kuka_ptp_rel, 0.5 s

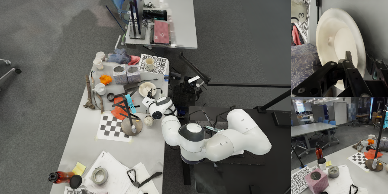R joints 28 76 -58 -119 -24 189 20, 534 -391 35, 17 -77 -62, -15 60 -79, 27. Camera 538 254 1244, 2 -46 -89, -100 -4 0

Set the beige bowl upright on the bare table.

PTP_REL {A1 0.09, A2 -0.62, A3 0.05, A4 -0.40, A5 0.42, A6 -0.22, A7 -0.61}
